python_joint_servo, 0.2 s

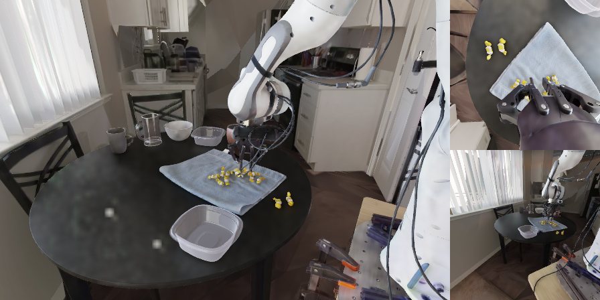R joints 16 17 -27 -135 18 151 30, 511 -109 97, 4 1 -100, 81 58 4, 30. Camera 139 568 509, 51 -75 -41, -83 -56 0
arm.servo_j([0.286, 0.290, -0.477, -2.354, 0.310, 2.633, 0.527])
arm.gripper.move(0.030)

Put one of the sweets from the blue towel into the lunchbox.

arm.servo_j([0.249, 0.513, -0.451, -2.033, 0.350, 2.472, 0.626])
arm.gripper.move(0.031)
